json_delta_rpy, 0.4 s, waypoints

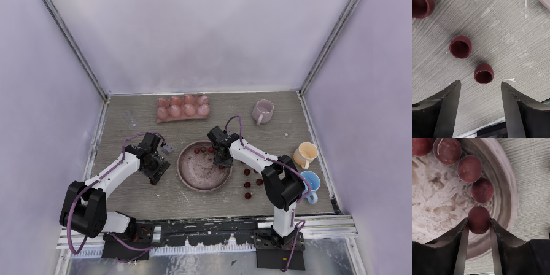R 307 -70 54, 28 -1 -96, -18 -98 -4, 28. L 234 235 69, 19 -12 -97, -58 -82 -1, 55. Camera -105 -13 1002, 50 2 -86, 5 -100 0

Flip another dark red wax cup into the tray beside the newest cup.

{"right": {"position": {"x": -3.6, "y": -8.2, "z": 1.9}, "rotation": {"roll": -2.2, "pitch": 1.0, "yaw": -0.9}, "grip": 0.26}, "left": {"position": {"x": -10.6, "y": 4.3, "z": -1.3}, "rotation": {"roll": 1.2, "pitch": 2.5, "yaw": 1.0}}}
